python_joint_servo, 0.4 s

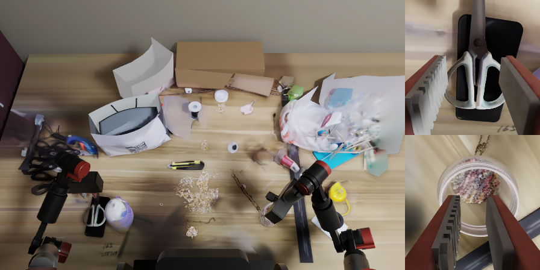R joints 138 -73 -113 -106 48 132 -8, 316 -254 154, 7 10 -99, 78 -62 0, 15. L joints -111 -69 110 -106 -31 121 -30, 384 444 96, -7 1 -100, 3 -100 -1, 33. Camera -25 -7 1328, 48 1 -88, 0 -100 -1
right.servo_j([2.407, -1.271, -1.964, -1.849, 0.837, 2.312, -0.146])
right.gripper.move(0.015)
left.servo_j([-1.938, -1.201, 1.924, -1.852, -0.550, 2.106, -0.528])
left.gripper.move(0.033)

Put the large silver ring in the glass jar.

right.servo_j([2.404, -1.442, -2.097, -1.749, 0.708, 2.159, -0.080])
right.gripper.move(0.016)
left.gripper.move(0.034)
